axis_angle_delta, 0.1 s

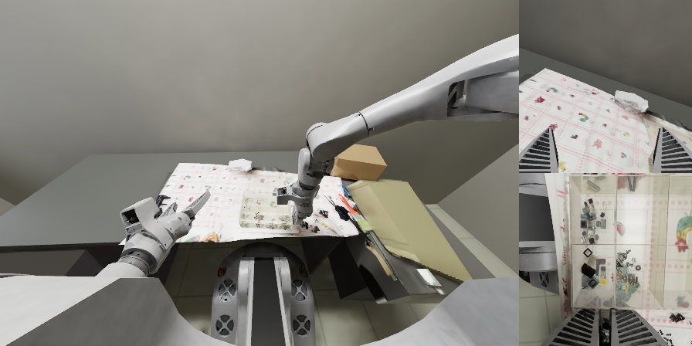R 223 -131 15, 0 0 -100, 100 -4 0, 11. L 209 261 189, 92 1 -38, 14 -94 32, 119. Base. Camera -108 26 596, 75 0 -66, 0 -100 1

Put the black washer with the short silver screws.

right position: 0.1 0.0 -0.1; rotation: -0.30 0.50 0.81 0.1; gripper: 1.1
left position: 0.0 0.0 0.0; rotation: 0.19 0.91 0.36 0.1
base: 0.0 0.0 0.0
